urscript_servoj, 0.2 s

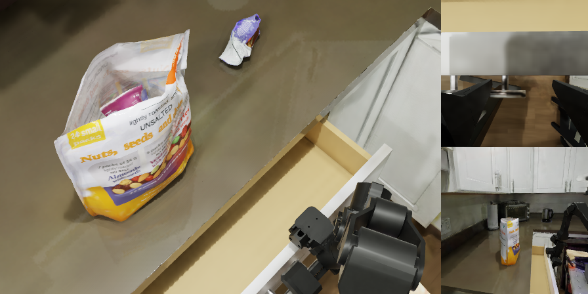R joints -56 139 61 -5 -18 -65, 242 -265 -114, 31 8 -95, 18 -98 -2, 86. Camera 60 66 988, 37 -26 -89, -57 -82 0
servoj([-0.9735, 2.4207, 1.0627, -0.0929, -0.3067, -1.1358])
rq_move(0)

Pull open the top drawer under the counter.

servoj([-0.9729, 2.4206, 1.0627, -0.0929, -0.3056, -1.1352])
